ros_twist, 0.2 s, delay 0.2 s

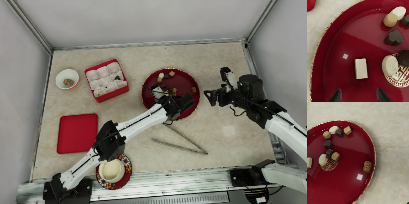R 351 -248 183, 66 40 -63, 36 -91 -20, 90. L 358 -16 56, 59 19 -78, 41 -91 9, 40. Camera -10 37 927, 40 -2 -92, -6 -100 0

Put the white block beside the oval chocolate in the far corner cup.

right_twist: {linear: {x: 0.000, y: 0.000, z: 0.000}, angular: {x: 0.00, y: 0.00, z: 0.00}}
right_gripper: {position: 0.090}
left_twist: {linear: {x: 0.019, y: 0.007, z: -0.036}, angular: {x: -0.03, y: -0.01, z: -0.03}}
left_gripper: {position: 0.039}
